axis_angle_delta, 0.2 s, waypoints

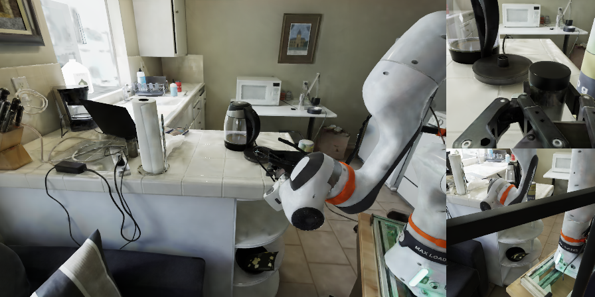R 444 -41 655, 39 -91 -16, -92 -39 0, 43. Camera 294 680 1045, 45 -79 -42, -87 -50 1

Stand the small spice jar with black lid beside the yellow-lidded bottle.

position: -0.4 -0.6 -0.7; rotation: -0.92 -0.21 -0.33 1.2; gripper: 0.4
